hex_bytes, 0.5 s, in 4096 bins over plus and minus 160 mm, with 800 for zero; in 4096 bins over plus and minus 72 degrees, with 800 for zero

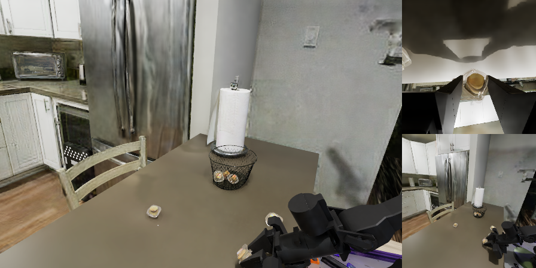R 133 458 430, -79 56 23, -32 -6 -95, 33. Camera 496, 2 35 94, 100 -6 0

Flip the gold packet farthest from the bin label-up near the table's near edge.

8327F57EE7FF80D799A56
